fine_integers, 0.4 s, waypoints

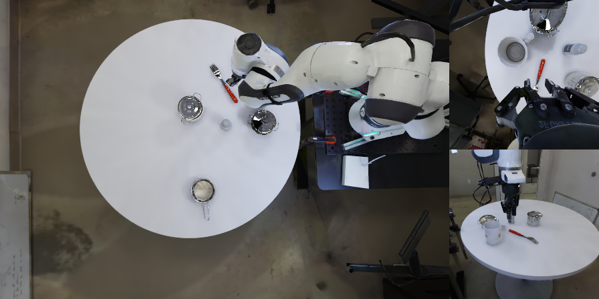R 490 -144 136, 4 1 -100, 74 68 3, 44. Camera 548 218 1430, 0 -7 -100, -100 2 0
49037,-14423,13577,12533,28496,392,4385

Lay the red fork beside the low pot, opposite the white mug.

53356,-13536,8717,14784,27726,18,4306
